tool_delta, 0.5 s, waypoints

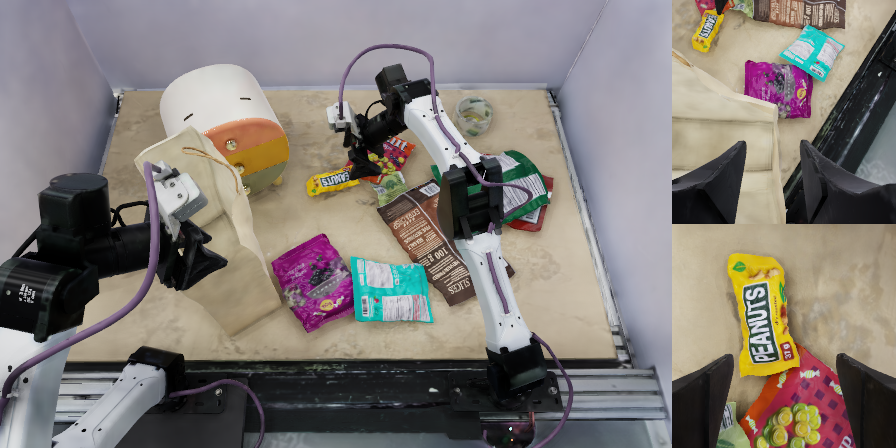R 25 903 667, -75 65 -7, -14 -7 99, 82. L -179 634 313, 73 49 47, 57 -7 -82, 43. Camera 972, 0 87 48, 100 0 0

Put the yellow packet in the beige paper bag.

R509490503504504500499 L500500500500500500499
